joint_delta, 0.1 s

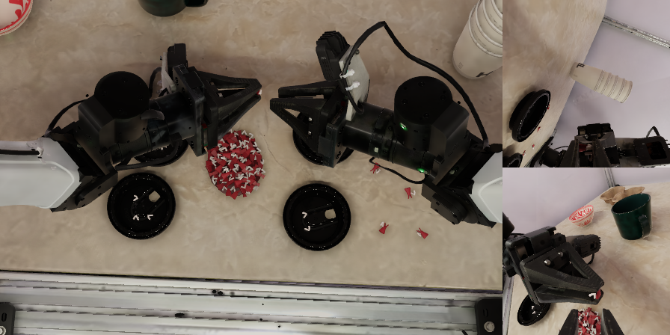R joints 46 97 33 48 -18 21, 268 -48 123, 41 87 -26, 76 -49 -44, 20. L joints -49 112 43 56 16 -107, 288 -6 106, 41 -89 -21, 41 -3 91, 13. Camera 1 6 860, 24 -2 -97, -1 -100 1

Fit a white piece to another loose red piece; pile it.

R511386505234511642501 L483437536292475588497
